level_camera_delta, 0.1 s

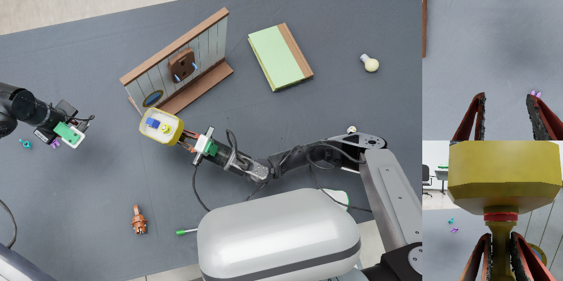R -85 822 240, -90 -13 41, 43 -17 89, 14. L -377 859 269, 10 99 5, -62 10 -78, 33. Camera 1029, 0 96 27, 100 0 0

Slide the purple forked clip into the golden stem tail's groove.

R500500500500500500486 L457539499505508513501
